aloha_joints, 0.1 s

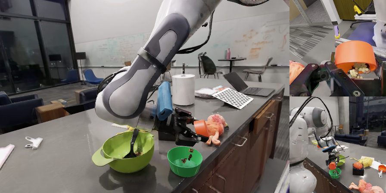R joints 9 13 20 -126 -22 70 13, 275 42 146, -61 -72 -34, -62 69 -37, 61. Camera 34 493 401, 73 -63 -26, -67 -74 -6
[0.165, 0.223, 0.356, -2.205, -0.384, 1.220, 0.220, 0.70]

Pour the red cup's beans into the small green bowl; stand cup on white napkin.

[0.201, 0.492, 0.346, -1.969, -0.415, 0.992, 0.221, 0.24]
